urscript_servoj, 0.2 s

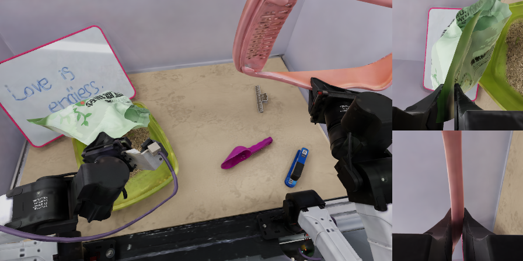R joints 0 24 49 -32 22 89, 221 -337 364, 91 -39 -13, -15 -1 -99, 8. L joints -78 49 46 -29 -66 41, 202 159 291, 96 -15 -23, -26 -30 -92, 11. Camera -124 1 749, 56 -9 -82, -16 -99 0
servoj([-0.0057, 0.4165, 0.8506, -0.5646, 0.3878, 1.5553]) # right
rq_move(231) # right
servoj([-1.3638, 0.8538, 0.7971, -0.5003, -1.1538, 0.7128]) # left
rq_move(223) # left

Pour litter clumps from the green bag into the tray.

rq_move(255) # right
servoj([-1.3700, 0.8599, 0.7966, -0.5843, -1.2686, 0.7951]) # left
rq_move(255) # left
